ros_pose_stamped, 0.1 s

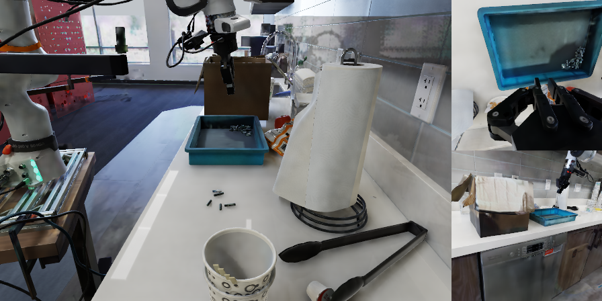R 618 -123 214, 17 8 -98, 35 93 13, 21. Camera 383 -968 380, 23 89 -39, 97 -25 0
pose: {position: {x: 0.6182, y: -0.1227, z: 0.2140}, orientation: {x: 0.181, y: 0.979, z: 0.054, w: 0.079}}
gripper: {position: 0.0210}

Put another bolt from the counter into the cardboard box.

pose: {position: {x: 0.6083, y: -0.1675, z: 0.1952}, orientation: {x: 0.152, y: 0.985, z: 0.046, w: 0.066}}
gripper: {position: 0.0203}
